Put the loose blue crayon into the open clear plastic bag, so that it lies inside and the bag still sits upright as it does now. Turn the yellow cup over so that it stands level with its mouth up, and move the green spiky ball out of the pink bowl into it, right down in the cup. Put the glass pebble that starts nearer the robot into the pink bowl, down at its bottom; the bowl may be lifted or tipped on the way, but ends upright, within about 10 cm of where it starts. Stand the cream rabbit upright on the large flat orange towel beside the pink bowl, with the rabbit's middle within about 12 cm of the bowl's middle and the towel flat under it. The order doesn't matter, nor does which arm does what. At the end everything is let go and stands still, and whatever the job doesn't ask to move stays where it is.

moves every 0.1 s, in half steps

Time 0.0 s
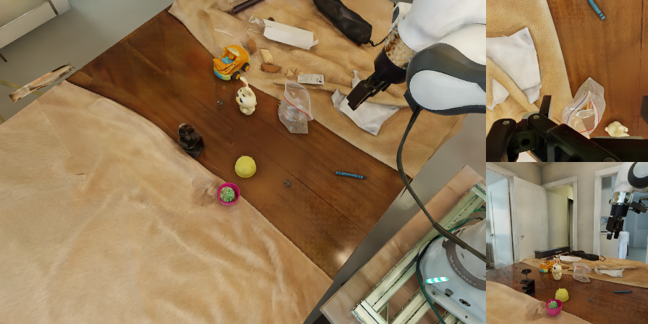C562 R562668373488598514419498442089e637567272

R491506498495508503500
R483512495489516506500
R461528490472534514500
R440540488460550523500
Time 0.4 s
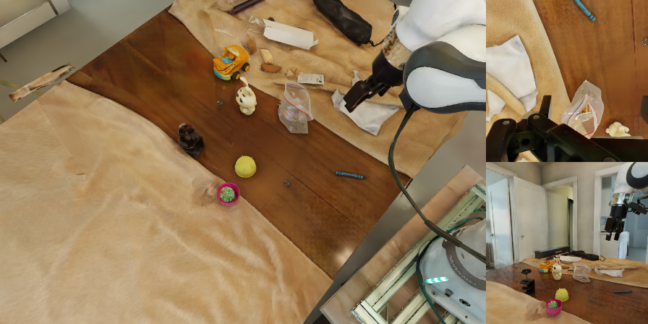C562 R560670371485598508414491450089e636566275

R422548490448564527500
R413554494443572528500
R408556499441576529500
R407558503441578529500
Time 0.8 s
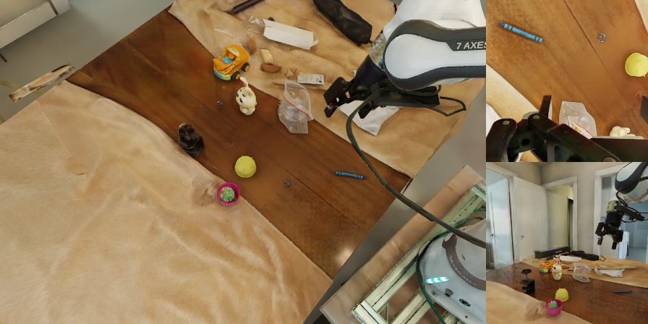C562 R549678366468594488406467489089e630563286

R407558503441580529500
R409556505441580529500
R409556505441580529500
R411554506441580529500
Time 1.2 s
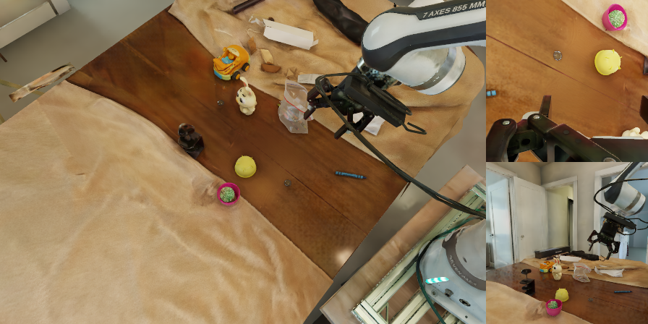C562 R536686363446581477418456538089e621562298

R413554506441578529500
R418554507441578529500
R416556507443576528500
R413556506441574531500
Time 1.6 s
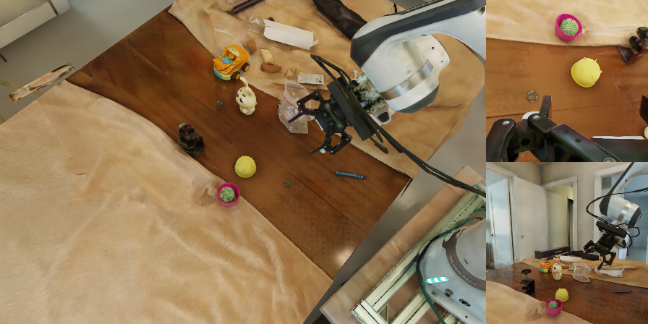C562 R524694361426564481450465579089e610564307

R409558505443574532500
R405564506443574532500
R409568507447568529500
R411570506452562526500
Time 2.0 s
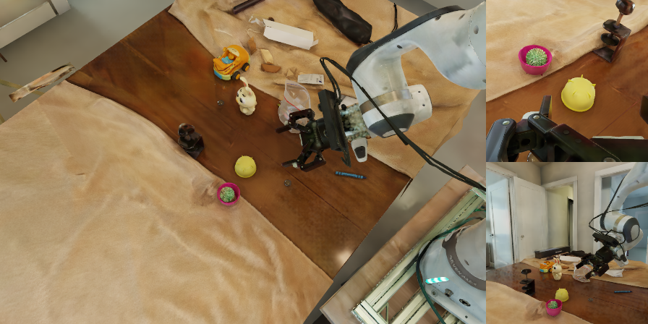C562 R512702360412547496489487599089e597568314

R422570510465546518500
R429568511476532513500
R442554514487518507500
R452542516495510505500
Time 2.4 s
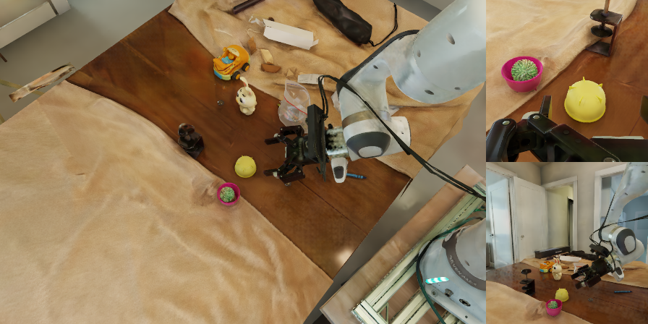C562 R503712359409542505505500600089e586574320

R467524517499504504500
R477510515
R484502513
R488498511
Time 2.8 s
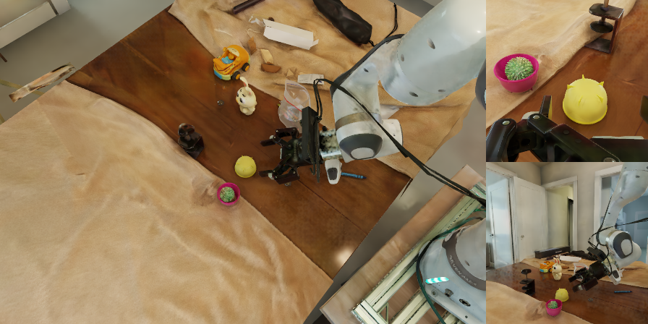C562 R501714360409542505506500600089e582576322

R490496510
R491498508
R495500505
hold
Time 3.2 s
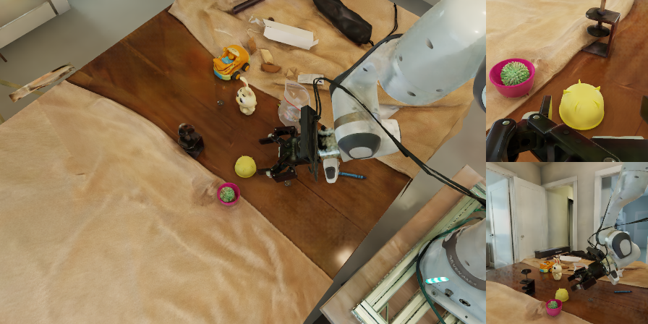C562 R500714361409541506507500600089e582576322

hold
hold
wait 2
R498504498
R493508497
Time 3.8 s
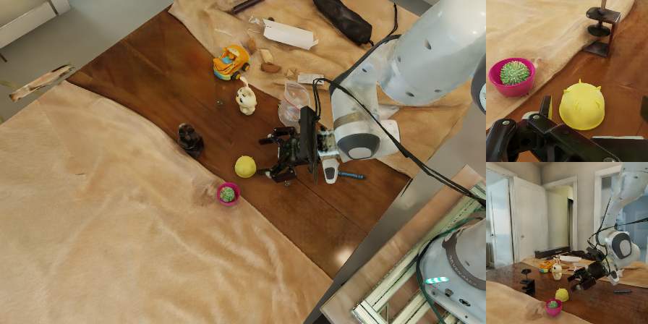C562 R500714361409541506507500600089e581577322

R483520495
R472530494
R466538495
R462544494
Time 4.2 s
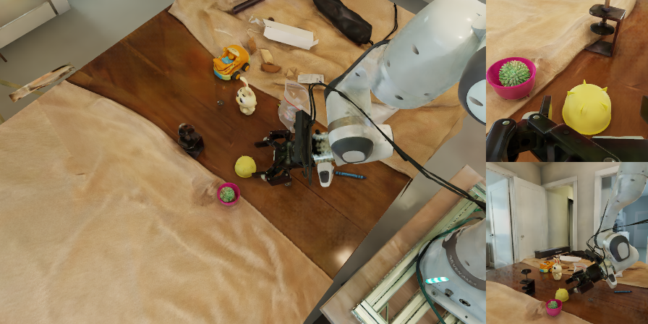C562 R496717360409540507507500600089e578579324

R466542495
R469538496
R475530499
R482522500
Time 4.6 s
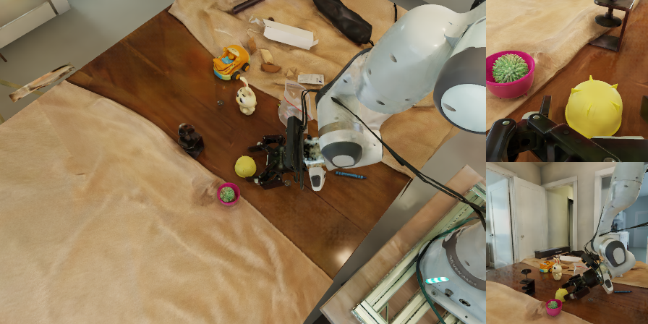C562 R492722360409540506507500600089e574583326

R487512499
R493506497
R495502497
R497500496
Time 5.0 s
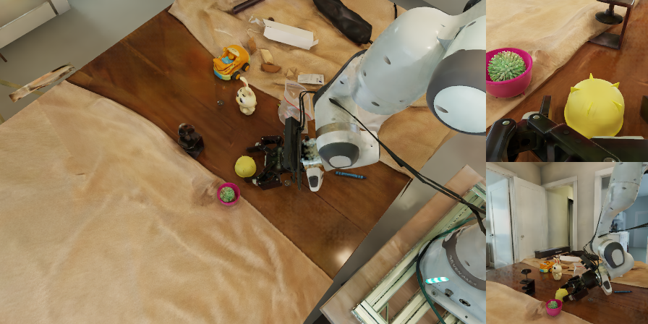C562 R491724360409540506507500600089e573584326

R497500496
hold
hold
hold
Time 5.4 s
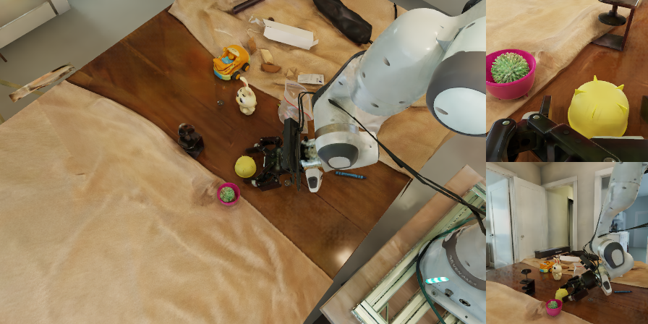C562 R491723359409540506506500600089e572584326

R503500504
R503500504
hold
hold
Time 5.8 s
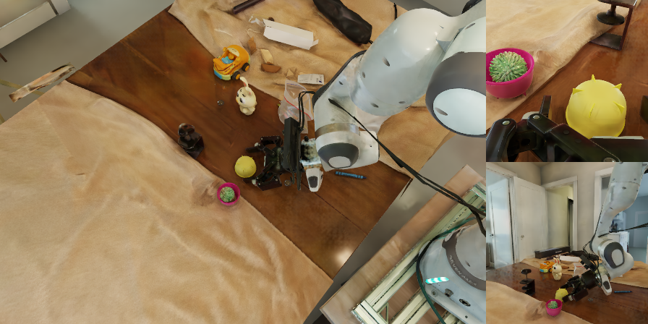C562 R491724360409540506507500600089e572584326

hold
R500500498498500498460
R500500498498500498460
R500500500498500498460
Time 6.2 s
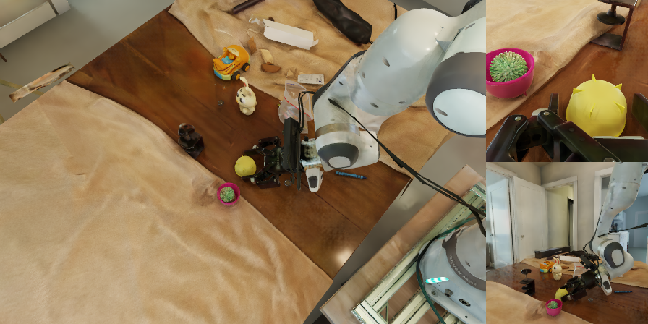C562 R491723360409540506507500600071e572584326

R500500500498500498460
R502500500498500498460
R502500500498500498460
R502500500500500498460
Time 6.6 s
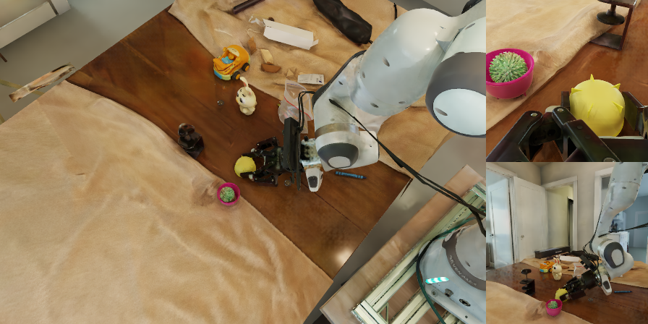C562 R491724360409540506507500600056e572584326

R502500500500500498460
hold
hold
hold
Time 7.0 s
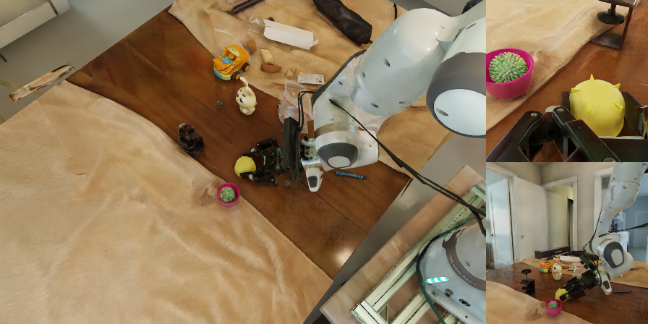C562 R491724360409541506507500600056e572584326

hold
R502490500
R502480500
R500460500518490498490
R500440498536482495490
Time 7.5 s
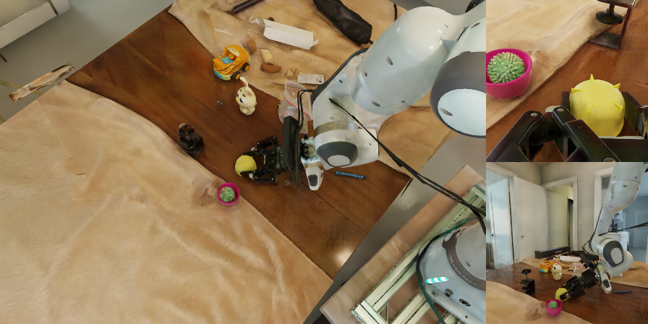C562 R491722360410543507506497600056e573583324

R497428495567464490490
R498424492591450485490
R501432487607440484490
R505440487615436482490
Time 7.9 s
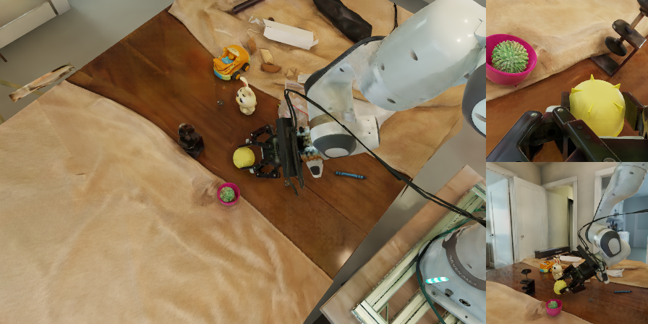C562 R490714361413548506482457588056e577577319

R507454486618432486490
R509466486620428487490
R509476486618426490490
R511482485619426491490
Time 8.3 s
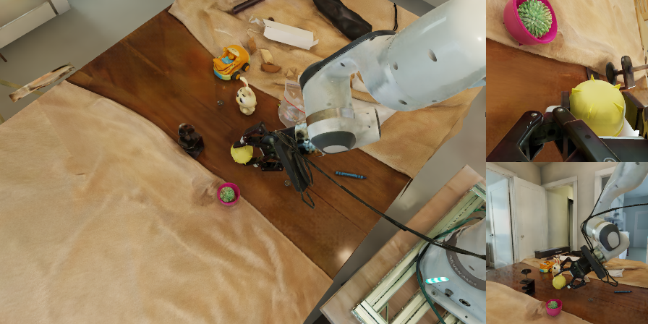C562 R489710361415552506455420539056e580575314

R509486486619424491490
R509488486621424491490
R509490486621424491490
R507492486621424491490
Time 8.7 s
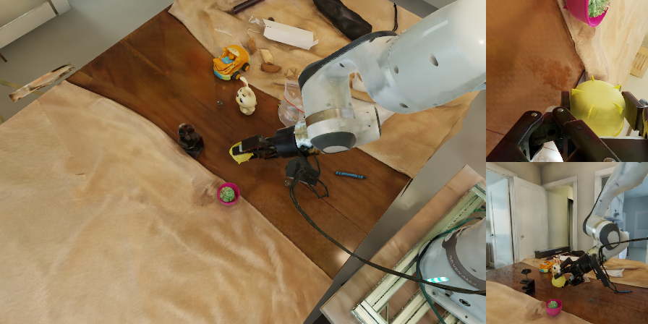C562 R490709361415553507448420471056e579574312

R508498488621424491490
R508504488621424493490
R508518490620424495490
R506534491618426498490
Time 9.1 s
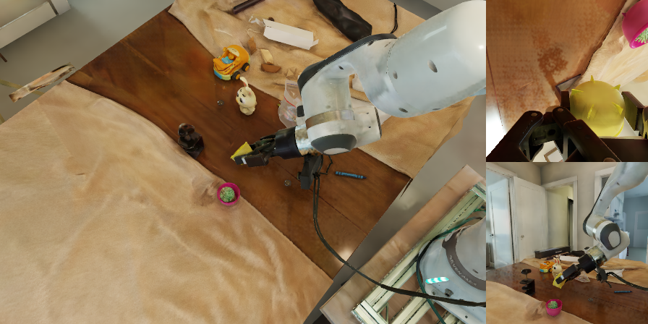C562 R490710360416554507466458416056e578574311

R502548491600436501490
R501558494584446503490
R500558498558464504490
R498552500536478505490
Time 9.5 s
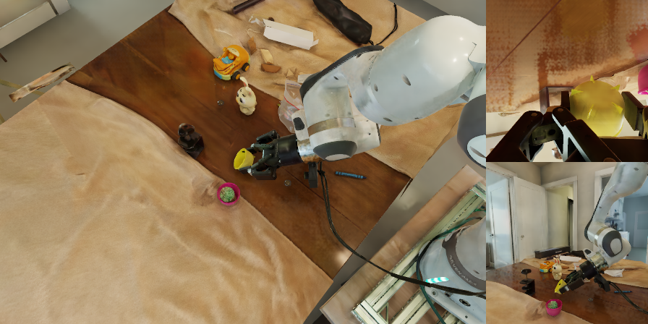C562 R492717359415553505489492401056e573578311

R495538503522488506490e446536485
R491526506513494505490e450532478
R487516505511496506490
R486508501509496506490
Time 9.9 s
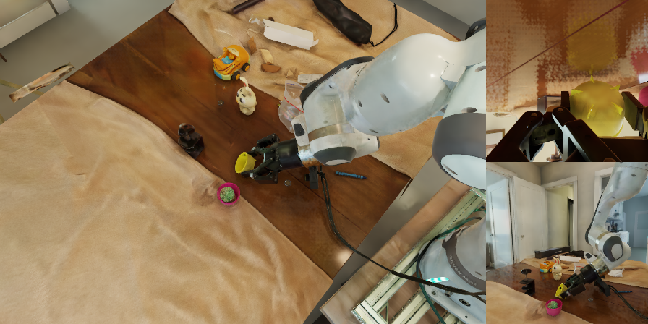C562 R492721359415553505492497400056e568581309

R487504505508498507532
R491500508508498507532
R491500508506498507532
R493500506506498507524
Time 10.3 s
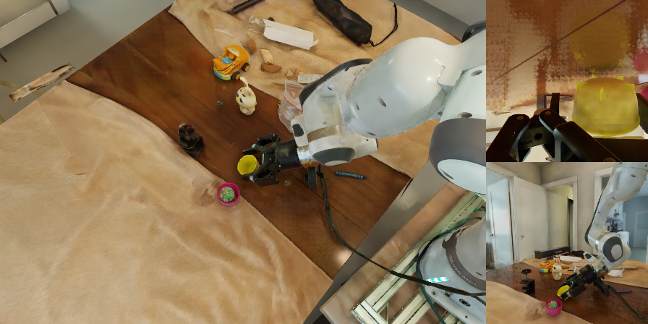C562 R491721359415552505492498400078e567582308

R495504503505498505515
R496504503505498503506
R498502500
hold
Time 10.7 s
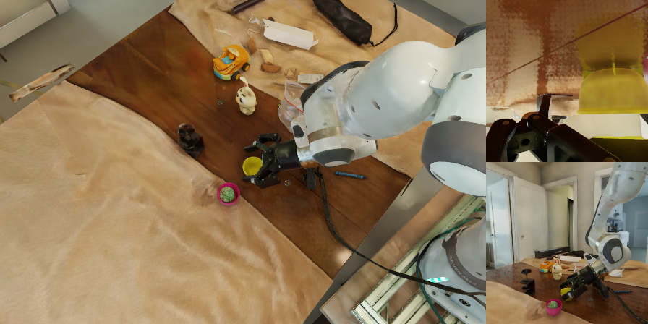C562 R491722360414550506493500400089e566583308

hold
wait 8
R500486500
R500472500
R505438495501498494500
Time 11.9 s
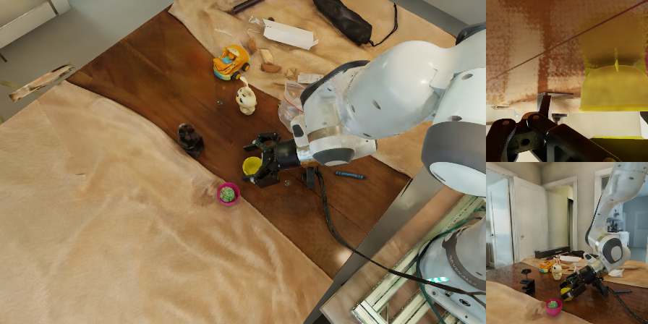C562 R490721360414550506493500400089e567582308

R512408489500494490500e584432472
R531390463500484471500e628410465
R550382436499476457500
R542412399500468441500
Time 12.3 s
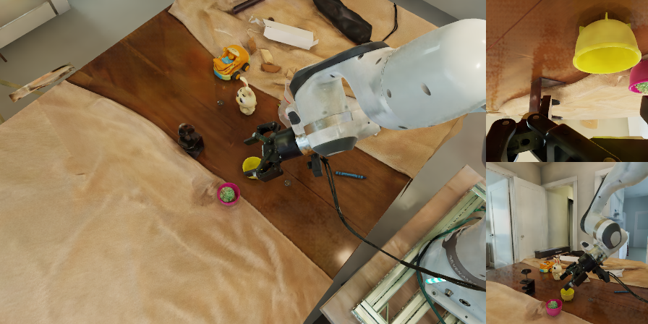C562 R493710357423563500502503400089e577574303

R527442376501464434500
R492484385502468442500
R465520403504476450500
R464540444503486467500
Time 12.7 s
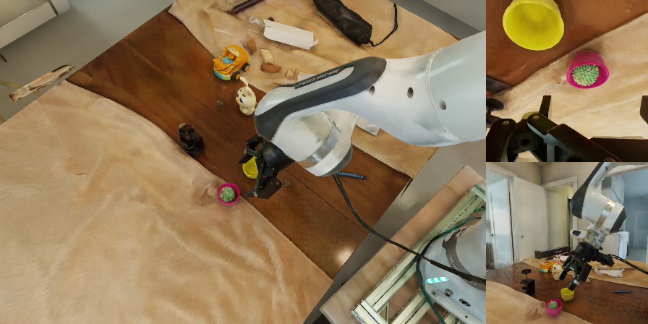C562 R491705338443581488520499402089e586568298

R469546480506496478500
R482538510506500489500
R490526520505502493500
R492514520503502495500
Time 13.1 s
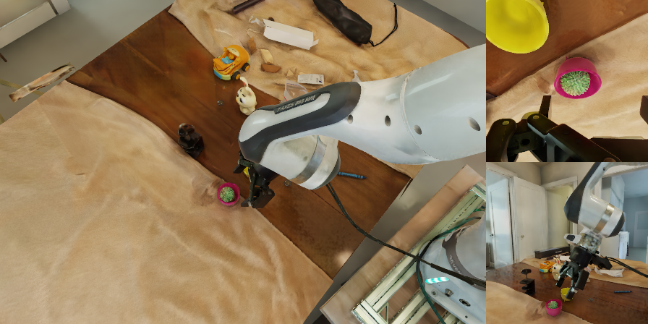C562 R489709336448585487522499402089e581571296

R491506516
R493502516
R493502514
R495504513
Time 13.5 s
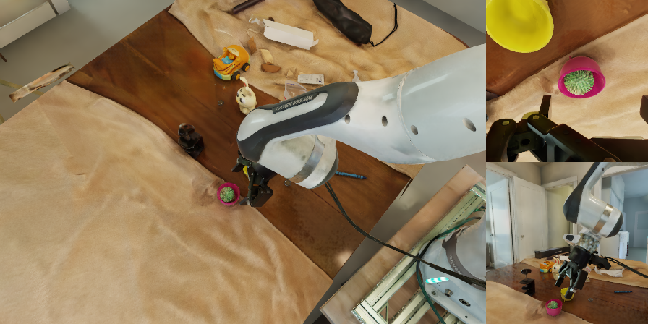C562 R488709337448585488521499402089e580571296

R498504509
R499504504
hold
hold
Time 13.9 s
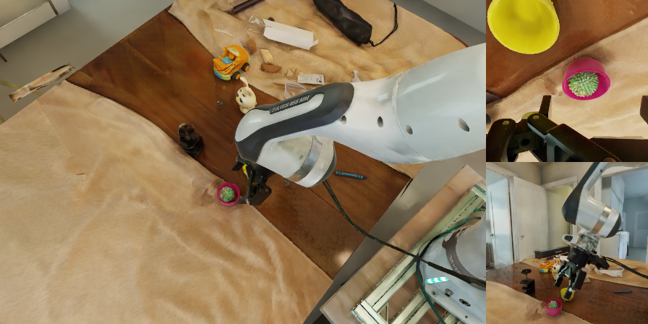C562 R488710338449585488521499402089e579572296

hold
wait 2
R498504498
R493508497
R483520497
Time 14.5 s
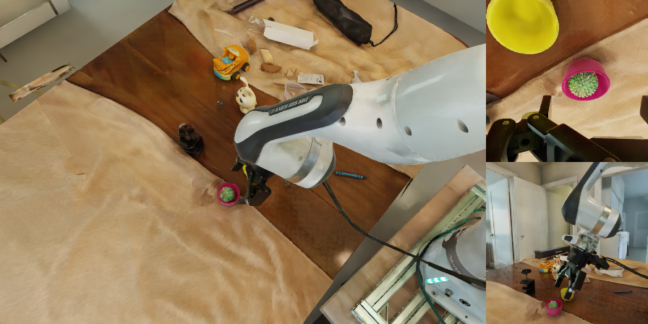C562 R488710338449585489521500402089e578572296

R473532497
R465542497
R459548498
R461548498
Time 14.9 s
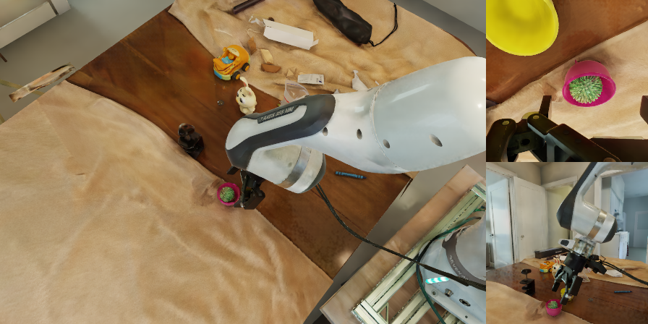C562 R484715337450586489521500402089e573575295

R463544498
R469534498
R475524499
R482512500499498506500
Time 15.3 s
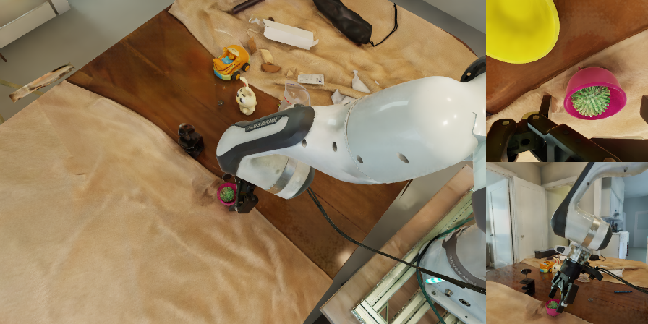C562 R482721337451587490520500402089e568579294

R485504499499498506500
R487498499499498506500
R489496498499498506500
R489496498497498507500
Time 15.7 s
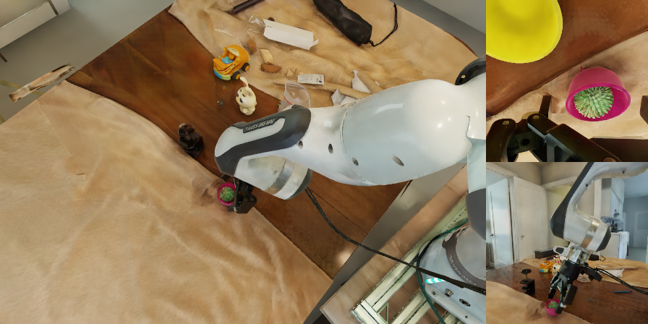C562 R481721337451587490520500402089e567580294

R491496498497498507500
R493498497499498506500
R496498499
hold
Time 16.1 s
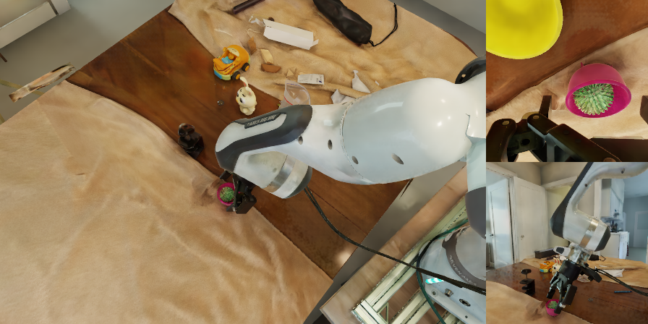C562 R480721337449585489521500402089e567580294

hold
hold
hold
hold
